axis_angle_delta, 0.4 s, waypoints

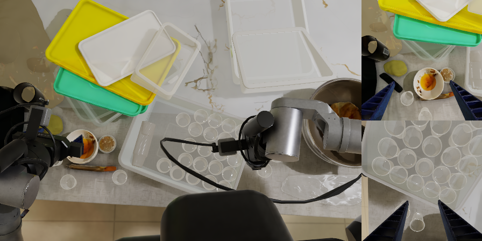R 274 -170 103, -1 17 -98, 100 4 0, 58. L 346 324 174, 55 -14 -82, -26 -97 -1, 103. Camera 140 23 1068, 23 -2 -97, -8 -100 0

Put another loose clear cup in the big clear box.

right position: -5.4 -6.9 -2.3; rotation: 0.04 0.01 1.00 7.0; gripper: 5.8
